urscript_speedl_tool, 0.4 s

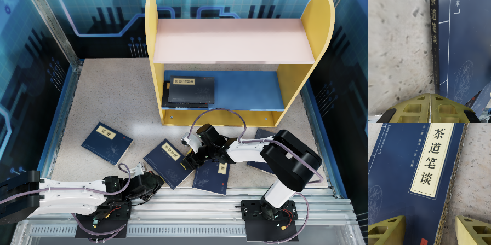R 0 924 365, -68 73 8, 46 34 82, 44. L -99 934 269, 53 75 40, 58 -66 47, 0. Camera 945, -1 86 50, 100 1 0

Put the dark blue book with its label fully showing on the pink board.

speedl(in_tool([-0.013, -0.036, 0.020, 0.09, -0.03, -0.01]), a=5) # right
rq_move(135) # right
speedl(in_tool([-0.002, 0.001, 0.003, 0.00, 0.00, 0.00]), a=5) # left
rq_move(254) # left
